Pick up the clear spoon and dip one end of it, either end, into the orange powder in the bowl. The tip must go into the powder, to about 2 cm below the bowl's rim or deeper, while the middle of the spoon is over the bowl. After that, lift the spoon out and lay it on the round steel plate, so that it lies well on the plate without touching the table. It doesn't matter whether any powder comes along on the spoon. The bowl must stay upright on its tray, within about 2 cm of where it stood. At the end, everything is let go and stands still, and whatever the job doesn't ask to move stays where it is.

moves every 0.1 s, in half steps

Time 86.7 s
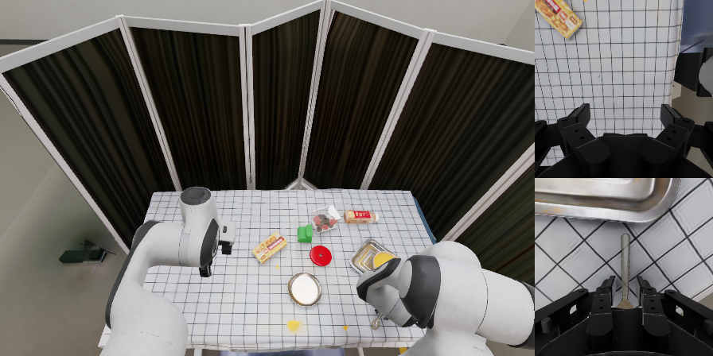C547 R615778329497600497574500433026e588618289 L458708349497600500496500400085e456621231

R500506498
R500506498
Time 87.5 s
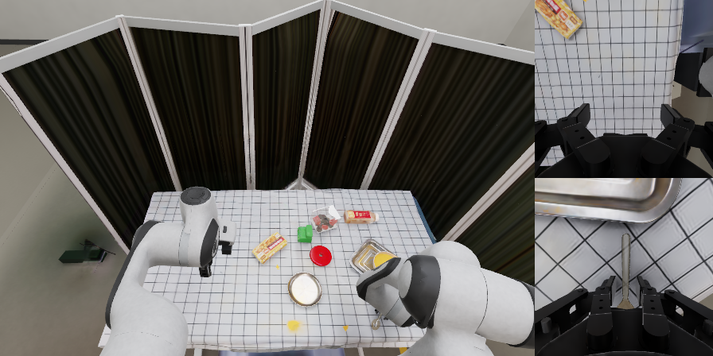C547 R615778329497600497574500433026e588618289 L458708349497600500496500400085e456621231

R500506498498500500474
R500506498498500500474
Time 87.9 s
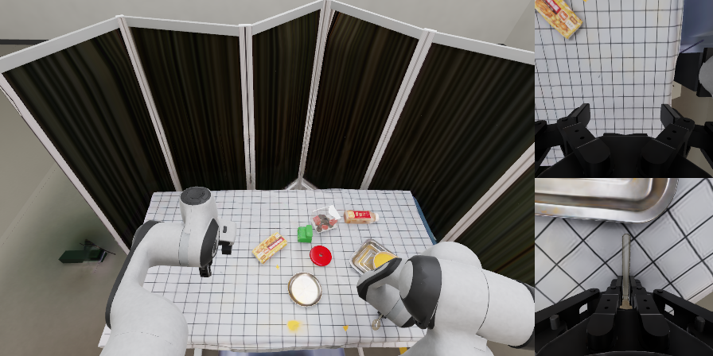C547 R615778329497600497574500433008e588618289 L458708349497600500496500400085e456621231

R500500500500500500504
R500498500
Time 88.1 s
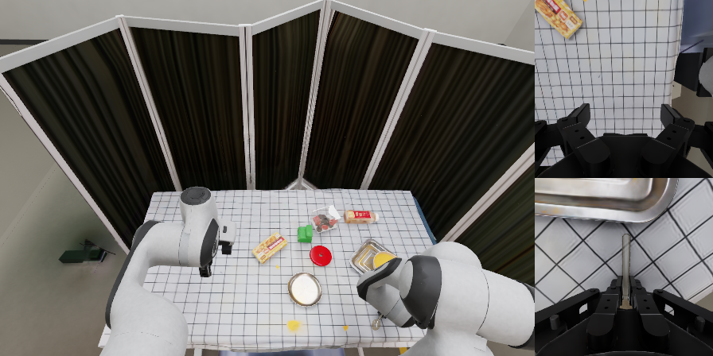C547 R615778329497600497574500433010e588618289 L458708349497600500496500400085e456621231

R500496500
R500494498
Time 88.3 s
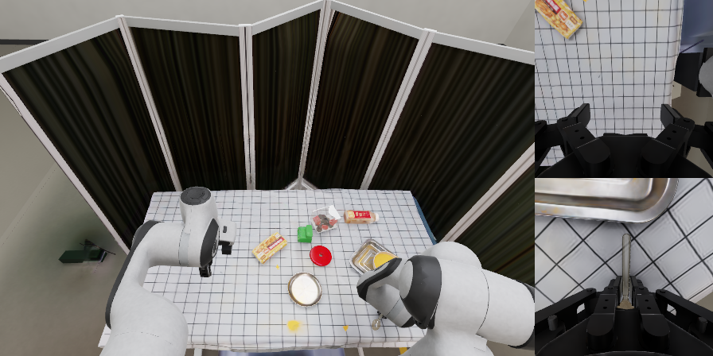C547 R615778329497600497574500433012e588618289 L458708349497600500496500400085e456621231

R500494498
R500494498
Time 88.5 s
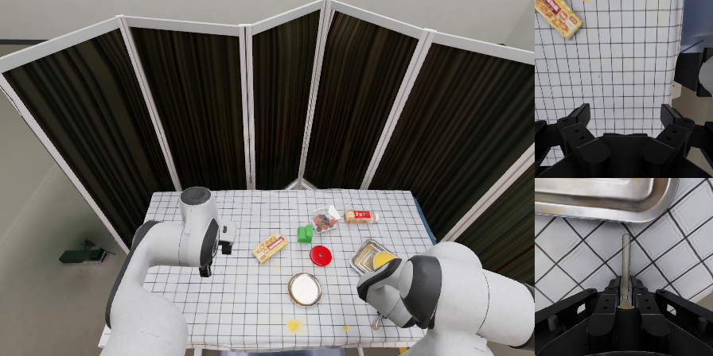C547 R616778329498600497575500433012e588618289 L458708349497600500496500400085e456621231

R500494498
R500494498
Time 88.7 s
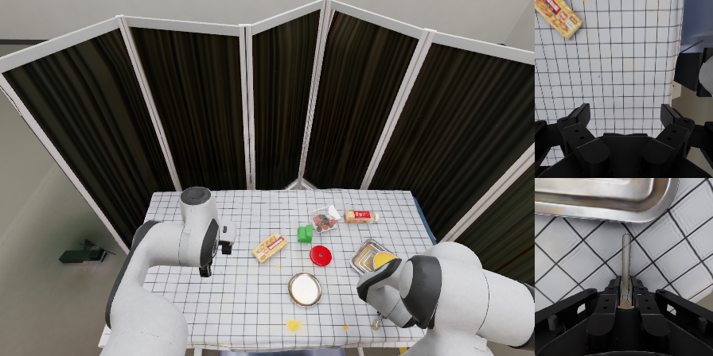C547 R616778329498600497575500433012e588618289 L458708349497600500496500400085e456621231

R500494498500502500488
R500494498500502500488
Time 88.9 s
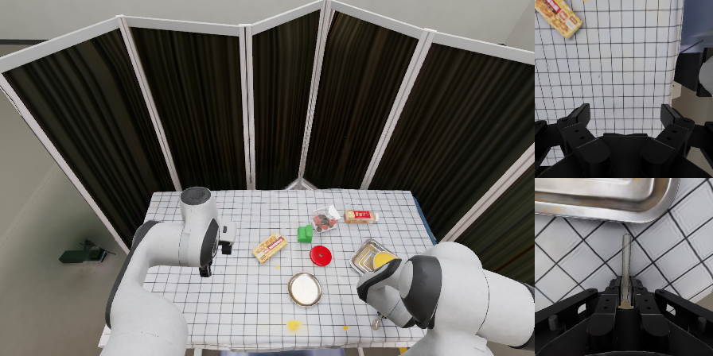C547 R616778329498600497575500434009e588617289 L458708349497600500496500400085e456621231

R500494498500504502490
R498494498502504502493
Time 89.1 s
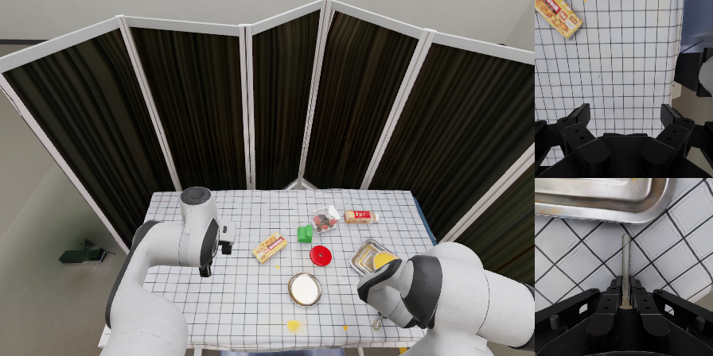C547 R616778328498600497575499433008e588617289 L458708349497600500496500400085e456621231

R496494500502502502493
R494494502502502502493
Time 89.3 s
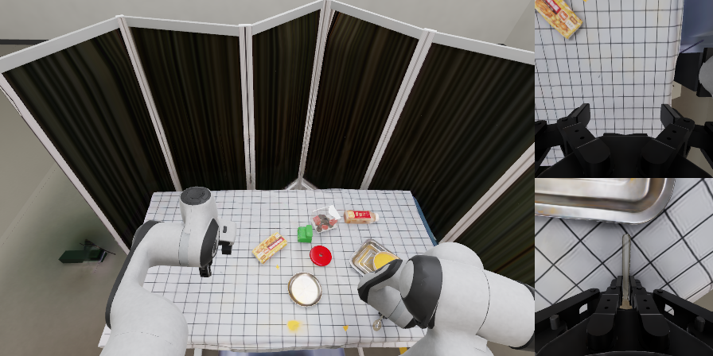C547 R616778328498600497574499433008e588617289 L458708349497600500496500400085e456621231

R494494502
R494494502
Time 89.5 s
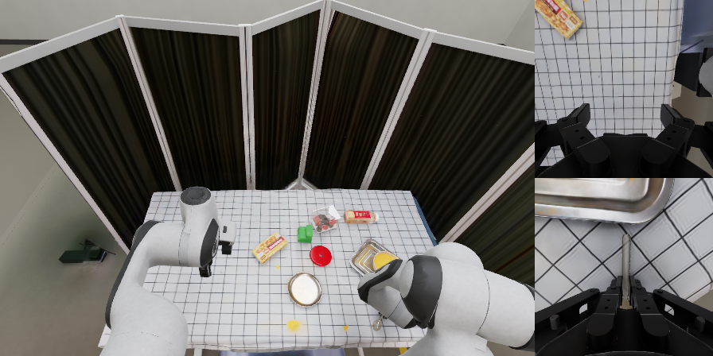C547 R616778328498600497574499433008e588617288 L458708349497600500496500400085e456621231

R494494502
R494494502
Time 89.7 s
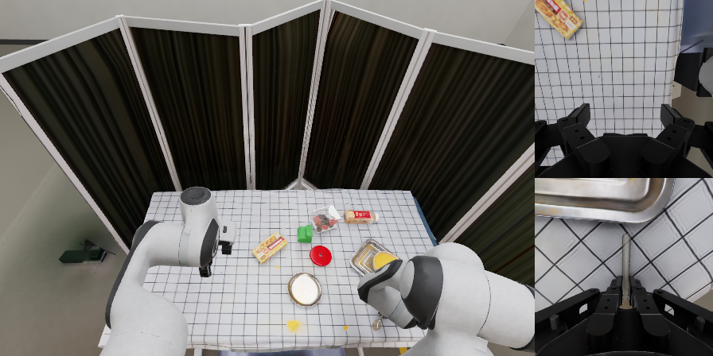C547 R616778328498600497574499433008e588617288 L458708349497600500496500400085e456621231

R494476504
R494458504
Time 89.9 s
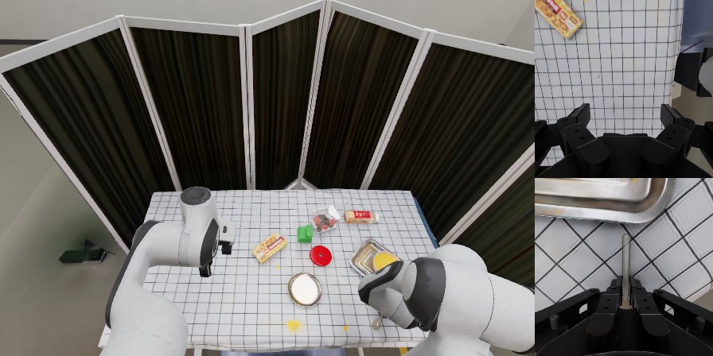C547 R616777328498600497574500433008e589617287 L458708349497600500496500400085e456621231

R497424510493500507493e541478360
R497396518489502515493e539480336
